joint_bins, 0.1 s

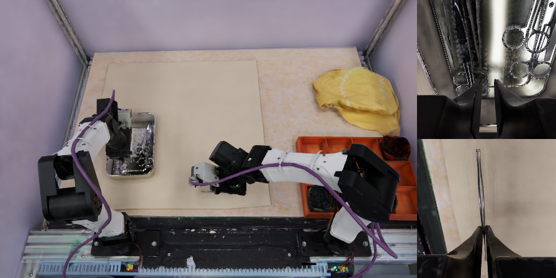R joints 62 95 58 -32 -8 -27, 152 -5 51, 2 39 -92, 100 0 2, 3. L joints 6 87 51 -38 2 5, 271 337 42, 25 -1 -97, 1 -100 1, 13. Camera -162 27 960, 48 3 -88, 1 -100 -3

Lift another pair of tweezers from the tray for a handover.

128 127 128 128 128 128 0 128 128 127 129 128 128 34
